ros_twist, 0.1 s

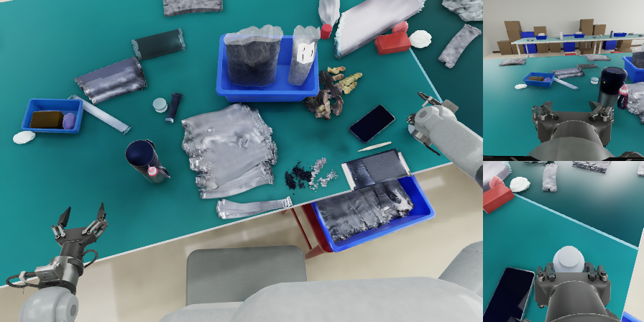R 614 -646 35, 40 -40 -82, -71 -71 0, 64. L 338 439 190, 90 8 -42, 9 -100 0, 89. Camera 116 24 1035, 37 -2 -93, -5 -100 0

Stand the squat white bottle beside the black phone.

right_twist: {linear: {x: 0.000, y: 0.002, z: -0.020}, angular: {x: 0.00, y: 0.00, z: 0.00}}
right_gripper: {position: 0.024}
left_twist: {linear: {x: 0.000, y: 0.000, z: 0.000}, angular: {x: 0.00, y: 0.00, z: 0.00}}
left_gripper: {position: 0.089}
